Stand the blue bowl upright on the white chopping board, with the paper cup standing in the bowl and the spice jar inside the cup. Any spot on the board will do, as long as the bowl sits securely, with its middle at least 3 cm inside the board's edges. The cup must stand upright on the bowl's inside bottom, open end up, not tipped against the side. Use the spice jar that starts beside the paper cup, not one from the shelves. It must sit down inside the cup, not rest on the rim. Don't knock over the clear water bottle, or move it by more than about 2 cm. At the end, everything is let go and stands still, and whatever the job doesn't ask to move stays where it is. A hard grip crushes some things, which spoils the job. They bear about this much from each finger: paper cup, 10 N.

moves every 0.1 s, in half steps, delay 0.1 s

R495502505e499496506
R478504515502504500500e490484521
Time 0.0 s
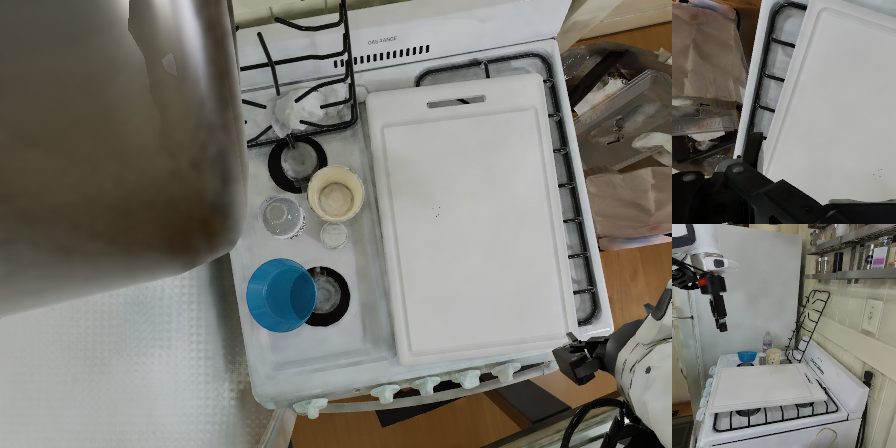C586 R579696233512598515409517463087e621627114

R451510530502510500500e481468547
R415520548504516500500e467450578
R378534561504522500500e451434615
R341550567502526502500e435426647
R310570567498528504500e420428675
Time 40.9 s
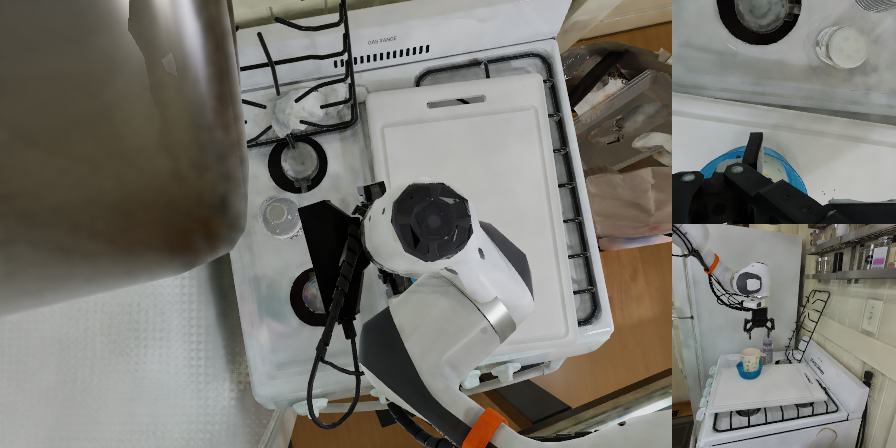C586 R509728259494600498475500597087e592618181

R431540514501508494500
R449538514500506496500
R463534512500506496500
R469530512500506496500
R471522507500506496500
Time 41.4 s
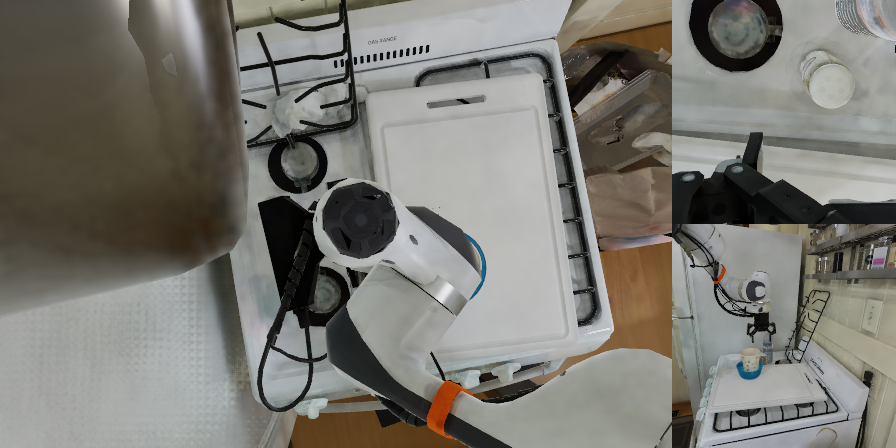C586 R501737261498600499477500597087e589623193

R472516505
R476512503
R478510503502502498500
R480510502
R480510502
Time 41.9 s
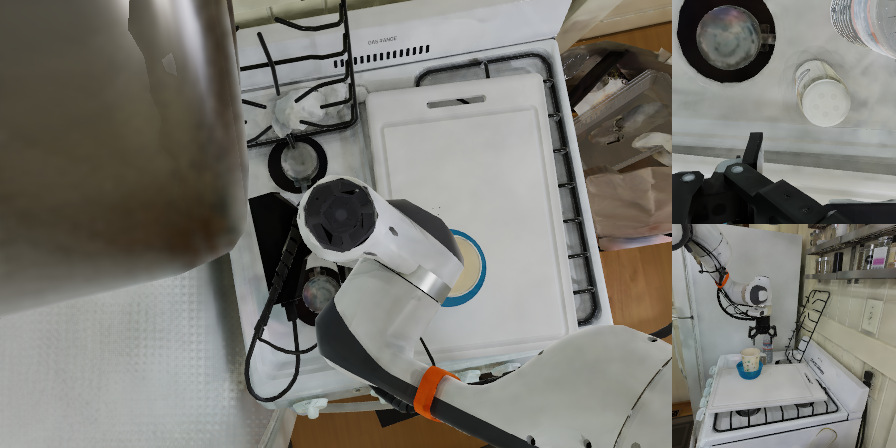C586 R498741262499600499478501598087e587626197

R482504502
R486500502
R488496501
R490494499
R490492499
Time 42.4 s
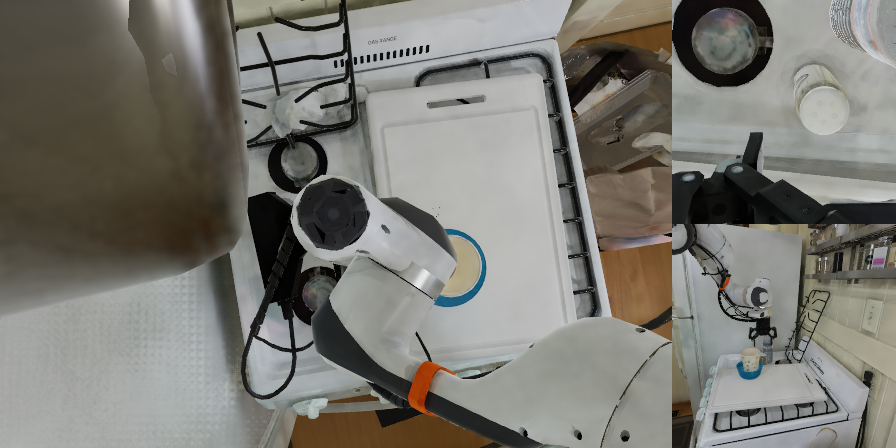C586 R497742262500600499478501598087e586627198

R490492499
R490494499
R494496499
hold
hold
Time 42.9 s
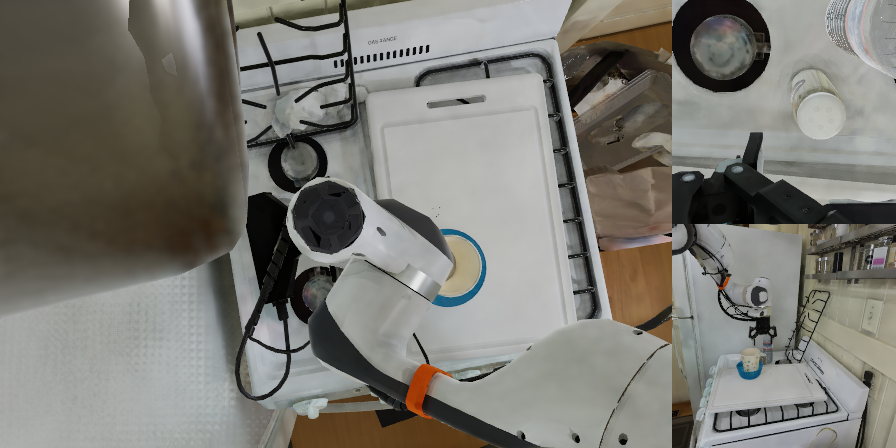C586 R496741262499600500479500598087e585627198

hold
hold
R504522500500502498473
R504538500500502498473
R504552500500500498476
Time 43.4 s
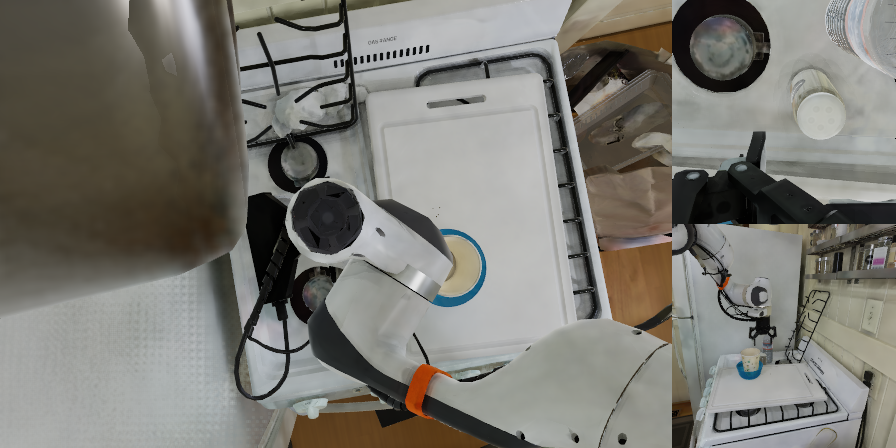C586 R496743262500600500480500598074e585627199

R500554500500500500486
R496548500500500504495
R494538501
R494530501
R496522500
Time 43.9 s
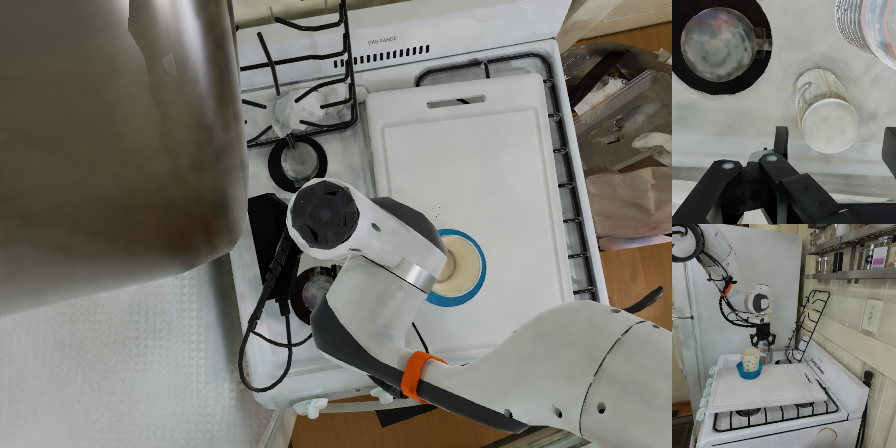C586 R497751262502600498480502598060e584630202

R496520498
R496522498
R496522498
R498520498
R498514498
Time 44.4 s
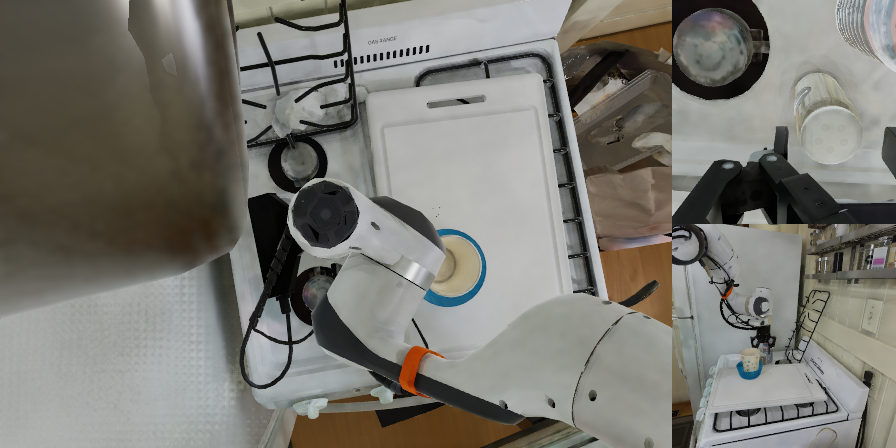C586 R497754263502600498480502598060e583631204

R498510496
R498506496
R498504496
R498504498
R498504498
R500502498
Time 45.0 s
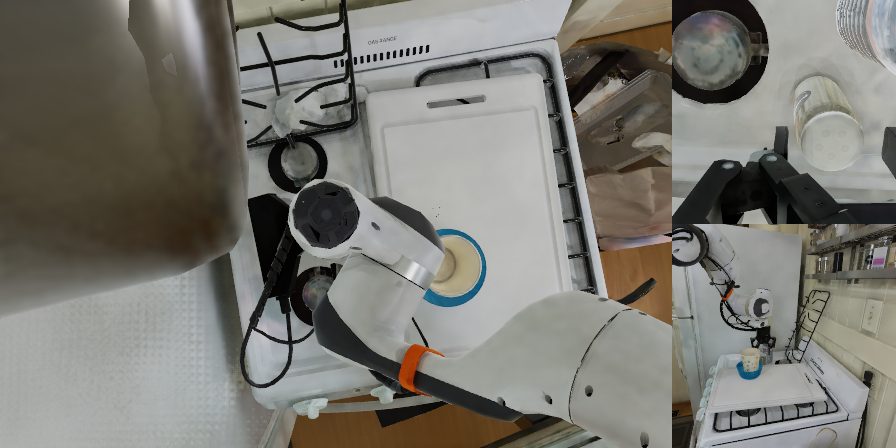C586 R496755263500600499480501598060e583632204

R502500498
R504498498
R504496500
R504494500
R504492500
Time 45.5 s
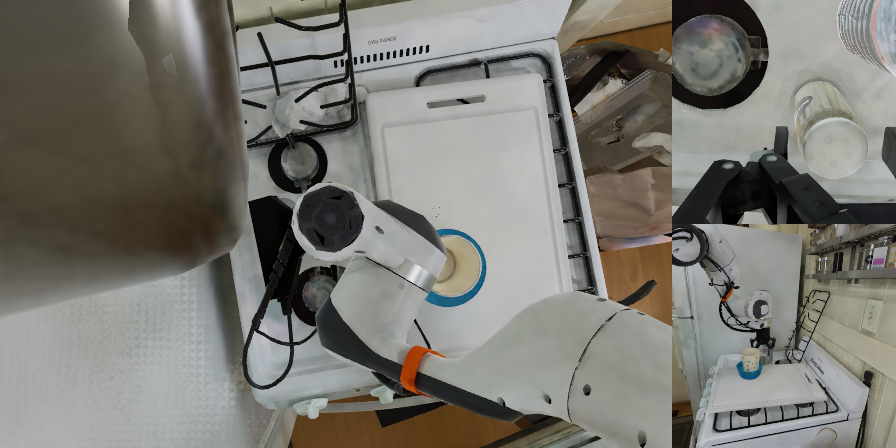C586 R496756262499600499480501598060e583632204

R504494500
R502496498
R502498498
hold
hold
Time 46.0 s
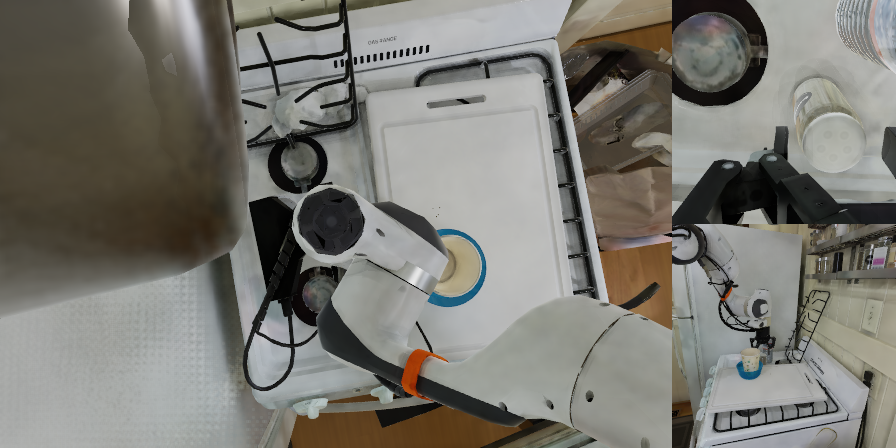C586 R497755262500600500480500598060e583631203

hold
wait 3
R500500500500500500460
R500500500500500500460
R500500500500500500460
R500500500500500500460
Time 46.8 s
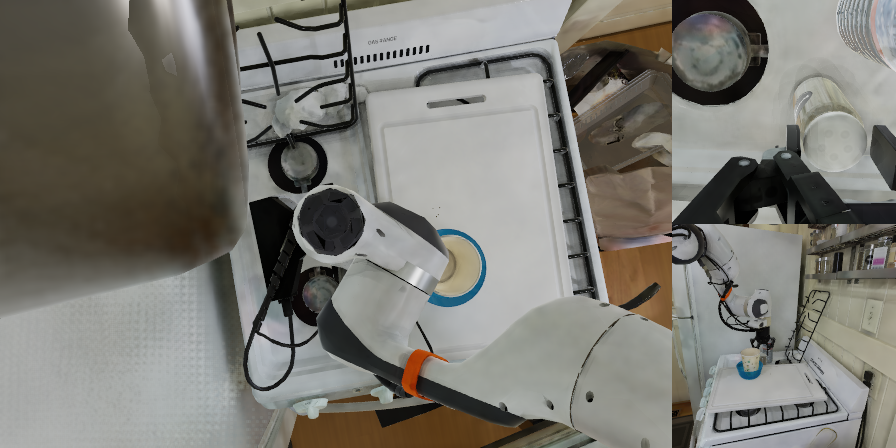C586 R497755262500600500480500598039e583631203

R500500500500500500461
R500500500500500500461
R500500500500500500461
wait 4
R500456500
R500412500
R502372498
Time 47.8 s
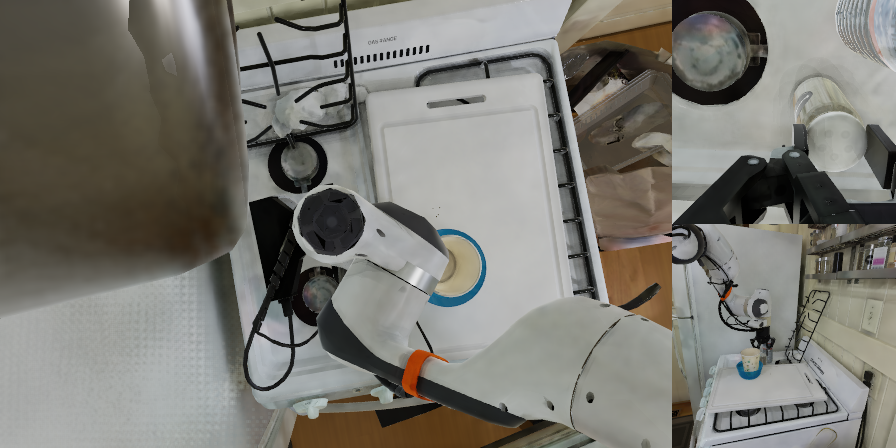C586 R497753263500600501480499598039e584629201

R503342494
R521334487
R536340482496496500490
R560356477494496501490
R577368473494496501490
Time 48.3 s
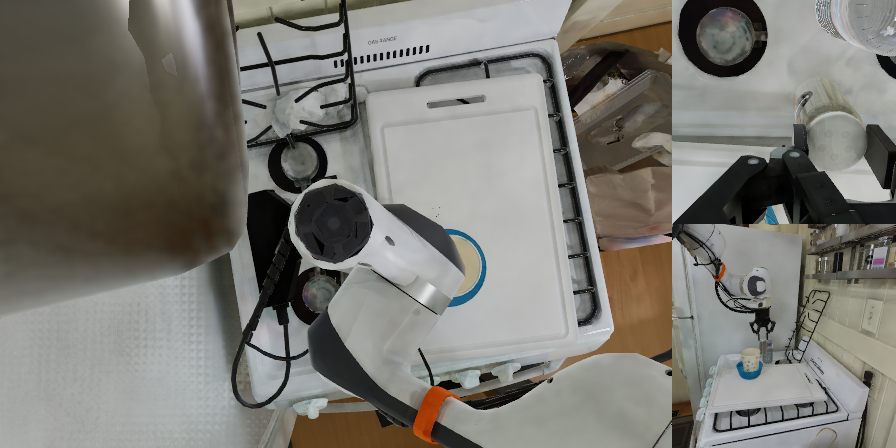C586 R500725262500600502482498598039e588621188

R595384465494496501490
R608396459496496500490
R611426455496494500490
R611450455
R602470458
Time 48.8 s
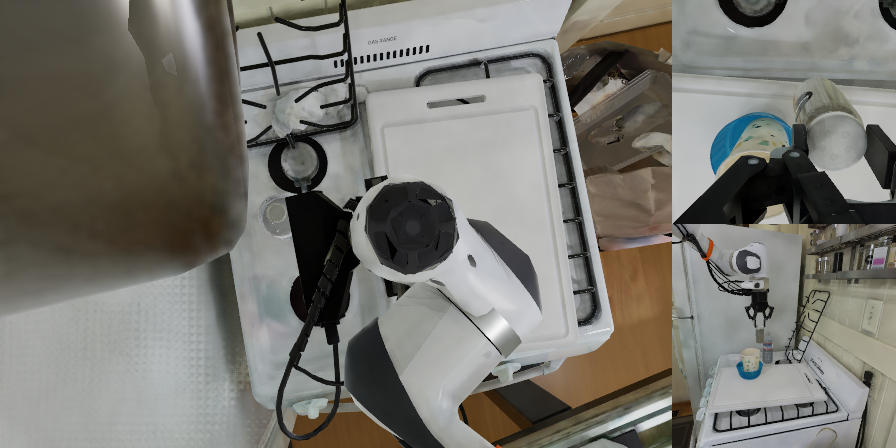C586 R516707258500600501481499598039e594615170

R577486467
R563494472
R554500476
R548502478
R542502481
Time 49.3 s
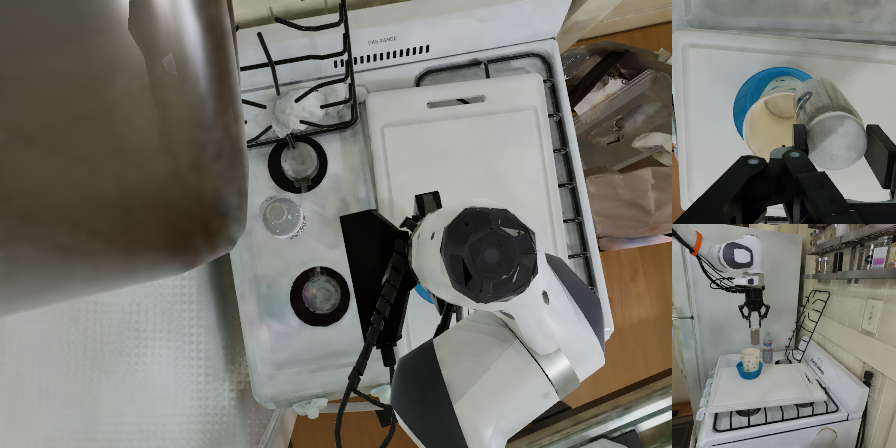C586 R529706254501600501481499598039e596613157

R534500484
R527500487
R523500489
R521500489
R519500492
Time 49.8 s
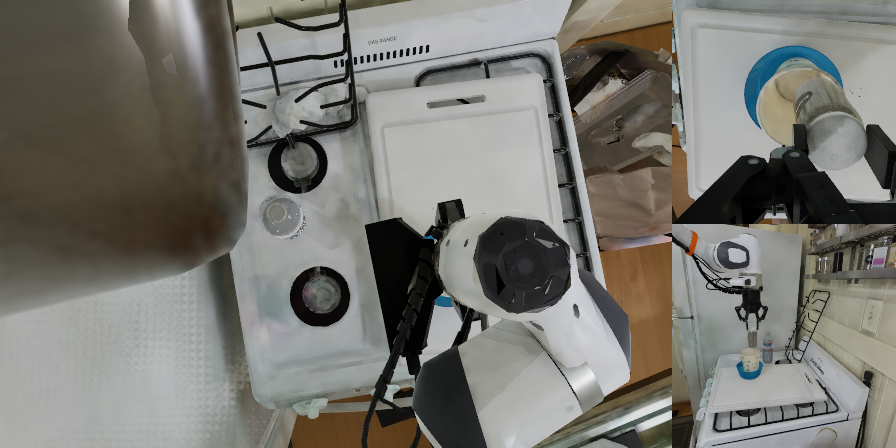C586 R534706252501600501481500598039e597613152

R517498492
R511498495
R505498495
hold
hold
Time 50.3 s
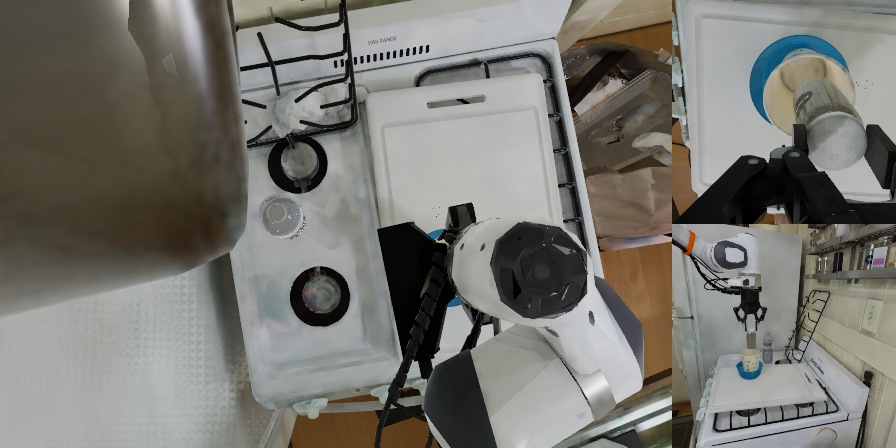C586 R537706251502600501481500598039e598614150

hold
hold
hold
hold
hold
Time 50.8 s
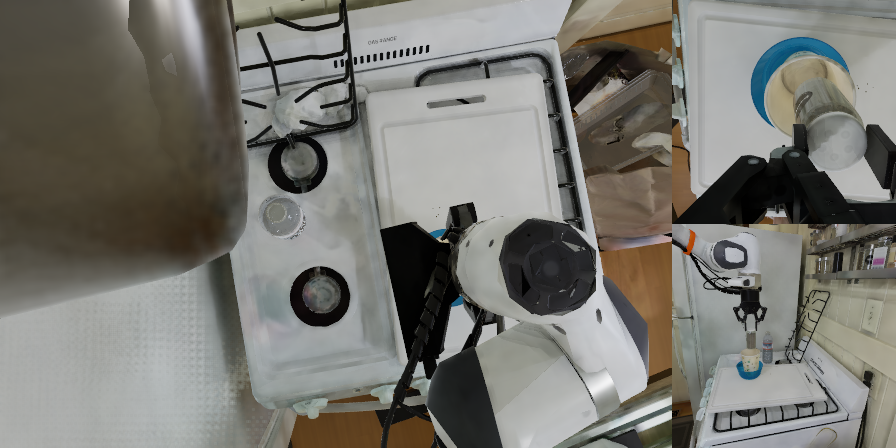C586 R537706251499600500479500598039e598614150

hold
hold
hold
hold
hold
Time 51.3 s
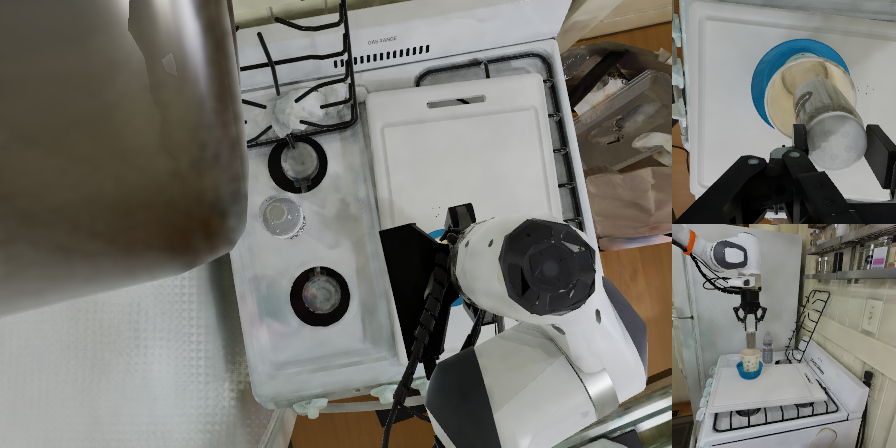C586 R536706251500600500479500598039e598614150

hold
R504528500
R506558499
R508586499
R504580502
R500584504
R495580509
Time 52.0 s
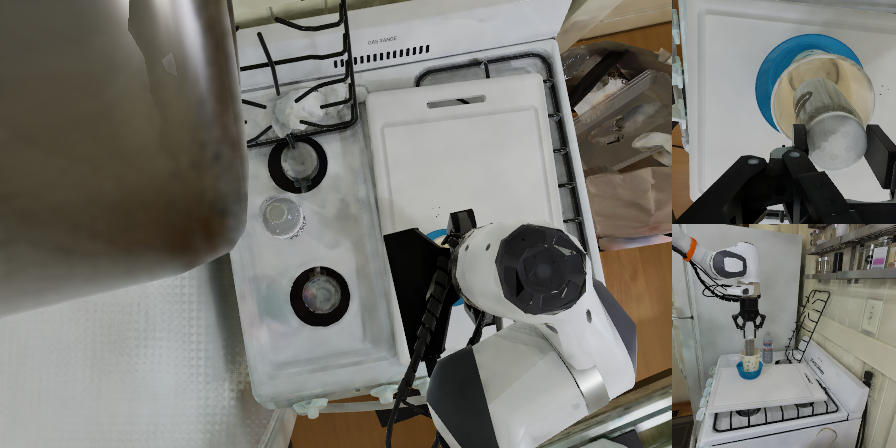C586 R539716249500600499479501598039e597614151

R493576511
R491564511
R493556511
R493548511
R493544511
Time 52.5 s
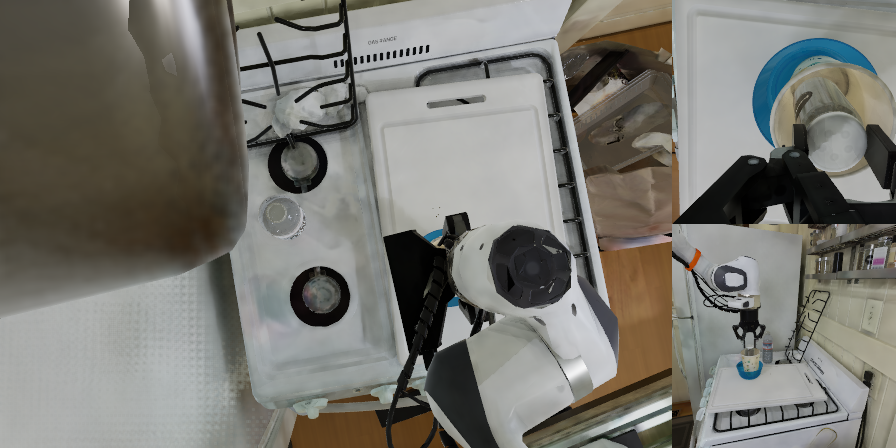C586 R538726249499600498479502598039e597613155

R493538511
R495534509
R497532508
R499532508
R499532508505502495490
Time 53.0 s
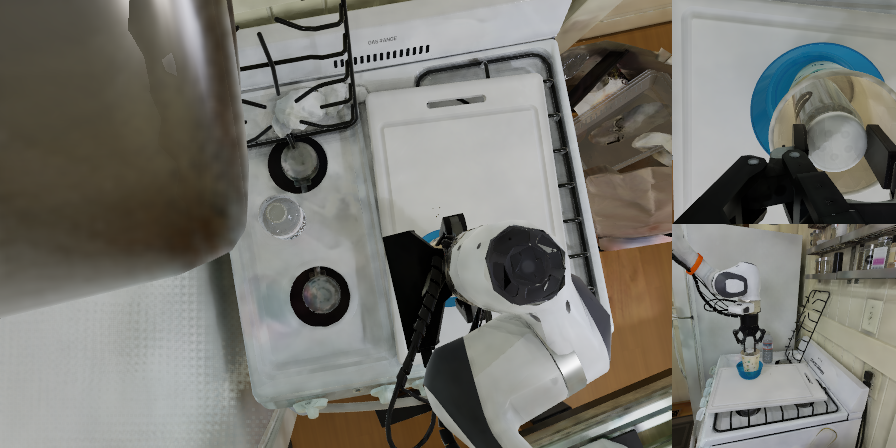C586 R538730249498600498479502598039e596613158

R499530508505502495490
R497524508
R497518508
R497514510
R497514510
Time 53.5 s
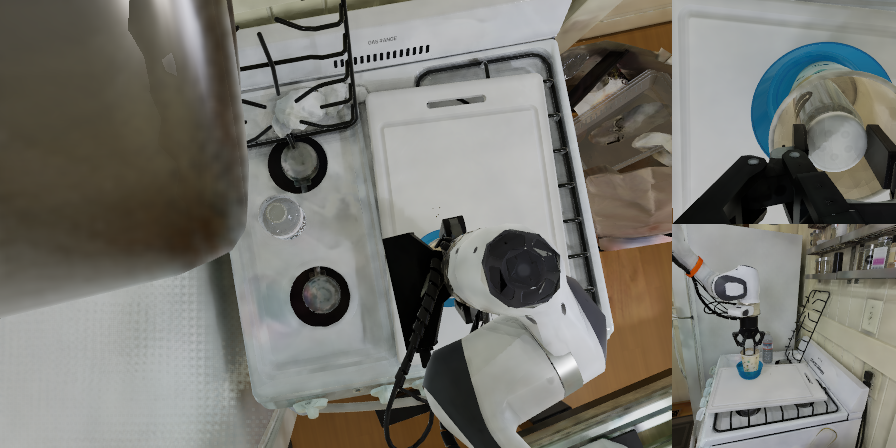C586 R539733249499600499480501598039e596613159

R497512506
R496510502
R496506500
hold
hold
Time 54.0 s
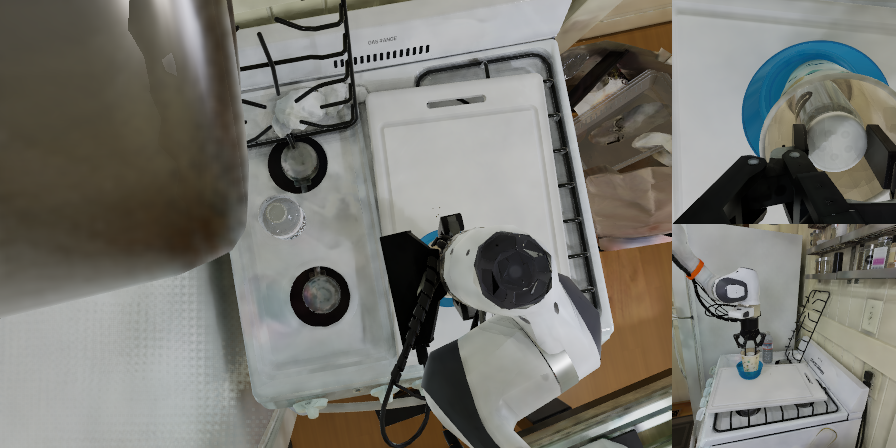C586 R538735250501600500480500598039e596613160

R498496498
R498496498
hold
hold
hold
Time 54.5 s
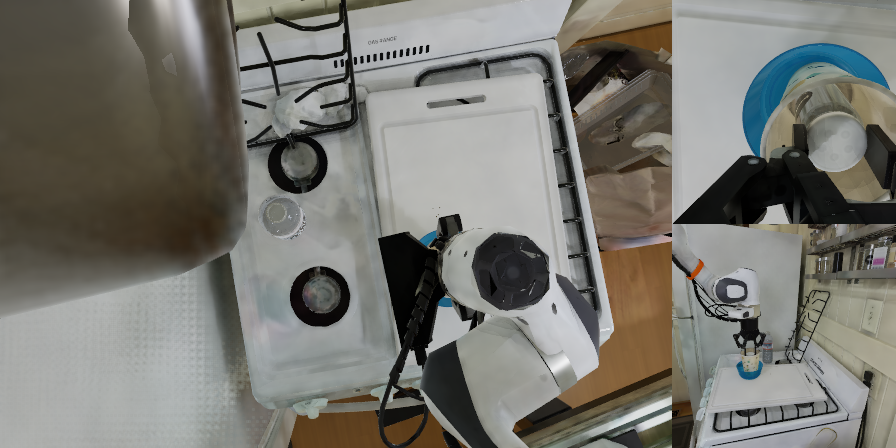C586 R538735250501600500480500598039e596614161

R502496502
R502496502
R502496502
R502496502500500500514
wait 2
R500498498498498500496
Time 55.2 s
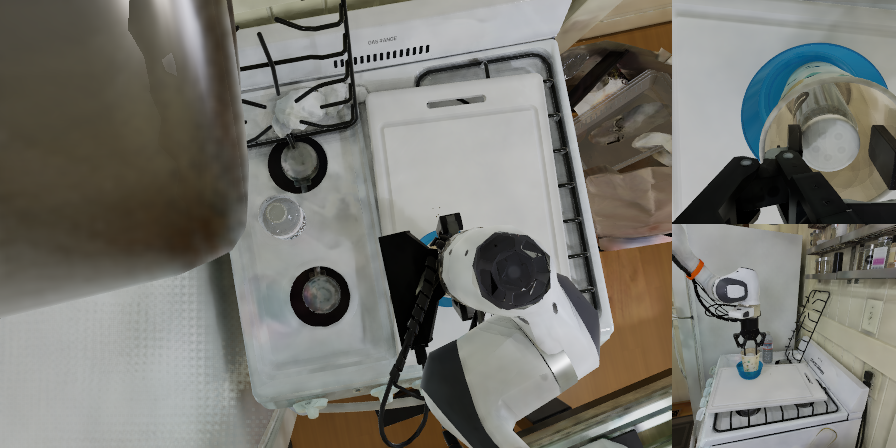C586 R538734250500600500480500598051e596613161

R502500498498498500490
R502500498498498500491
hold
R502502496
R502502496
R502502496
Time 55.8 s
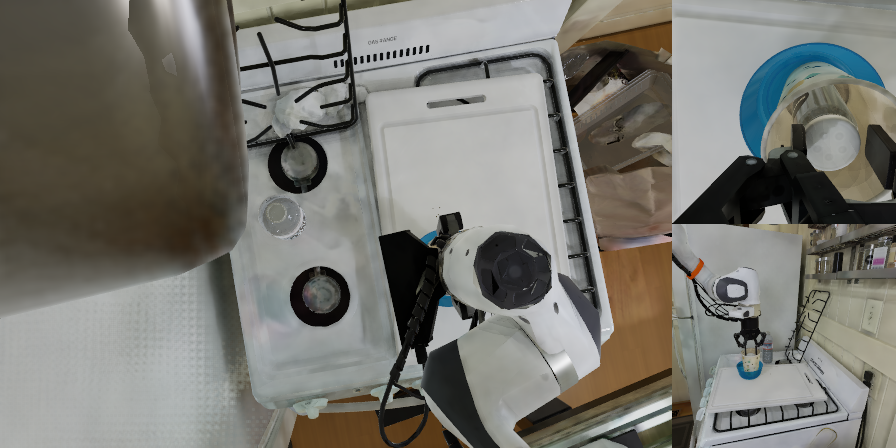C586 R538734250500600500480500598041e596613161

R502502496
hold
hold
R500488498
R498476498
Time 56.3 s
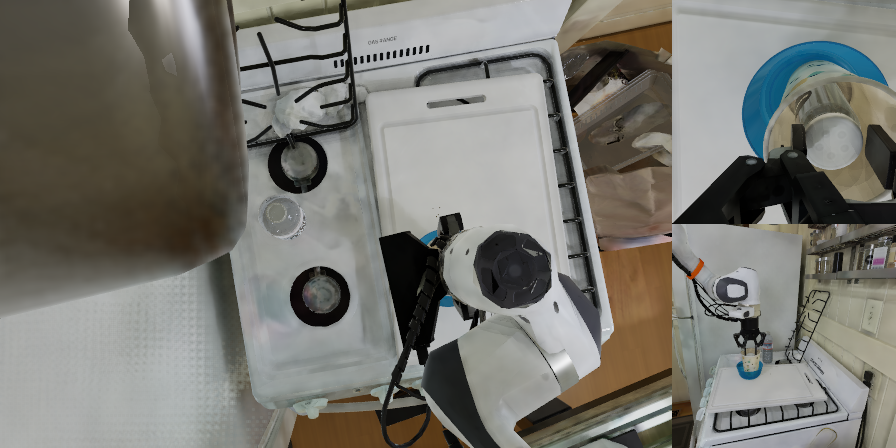C586 R538734250501600500479500598041e596613160

R498452500
R496430500
R496392498
R496364496
R494390497
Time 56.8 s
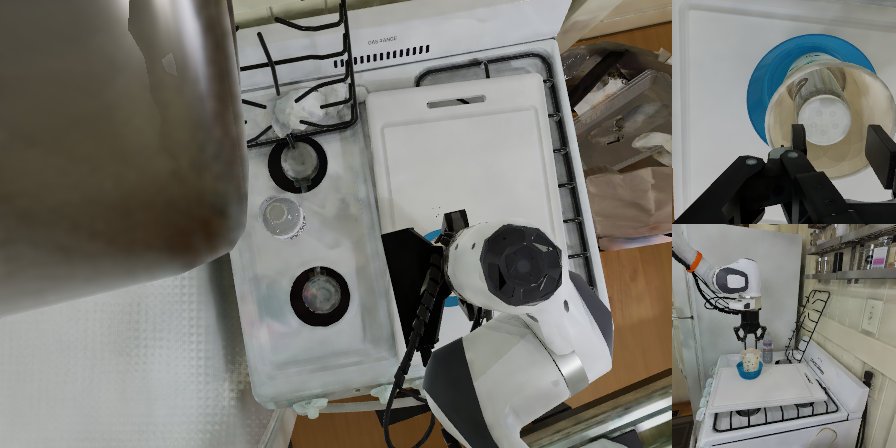C586 R539722250501600499479501598041e597613156

R494430497
R495474495
R496500496
R496508498
R498508500
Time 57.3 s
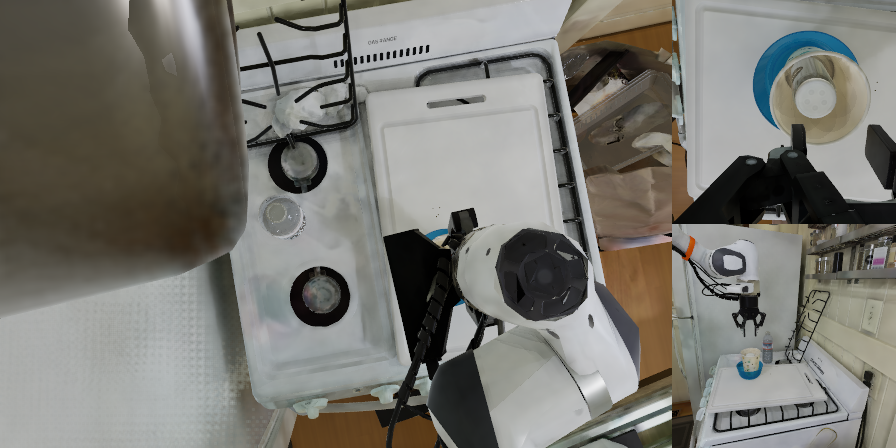C586 R538712250501600500479500598041e598614150

R498506500
R498506502
R498504502
hold
hold
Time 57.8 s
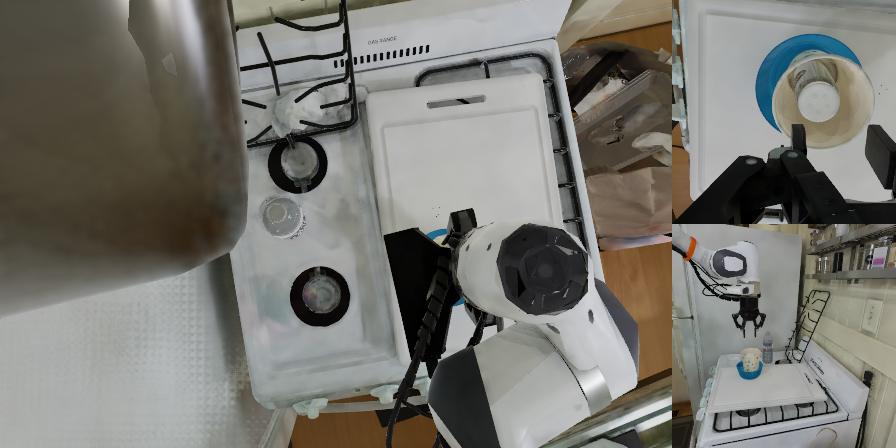C586 R538713249500600499479501598041e598614150

hold
hold
hold
hold
hold
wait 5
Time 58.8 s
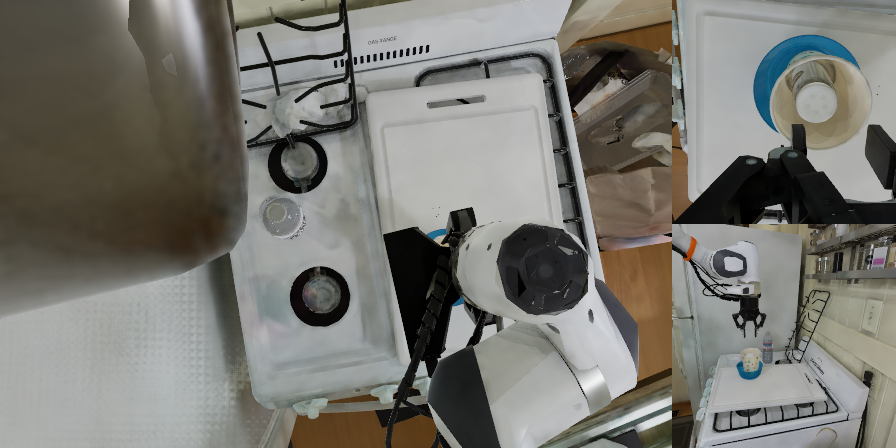C586 R538713250500600500479500598041e598614151

hold
hold
hold
hold
hold
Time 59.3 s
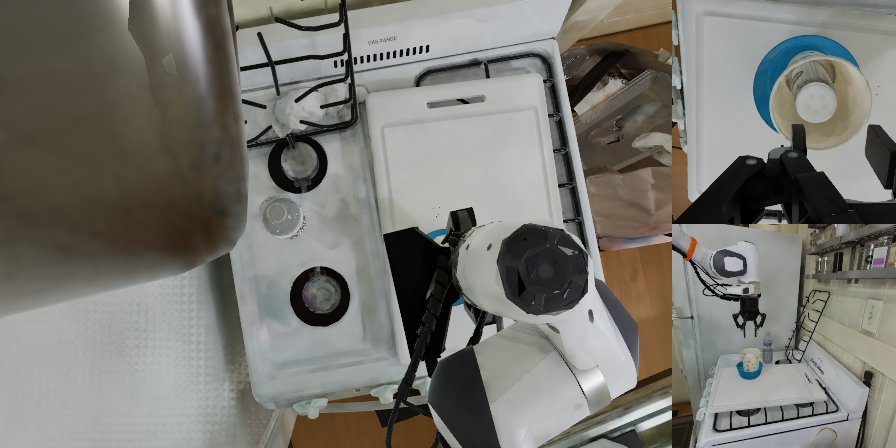C586 R538713250500600500479500598041e598614151

done
